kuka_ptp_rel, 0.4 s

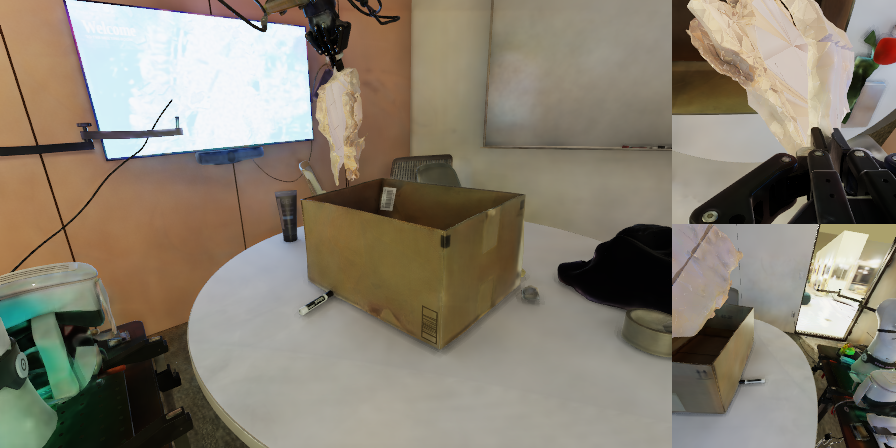R joints 13 11 -1 -75 3 113 1, 702 170 588, 42 14 -90, -21 98 6, 9. Camera 231 -545 462, 50 81 -30, 84 -54 -6

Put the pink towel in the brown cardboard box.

PTP_REL {A1 -0.06, A2 -0.08, A3 -0.06, A4 -0.23, A5 0.47, A6 0.30, A7 -0.52}
GRIP(0.2)
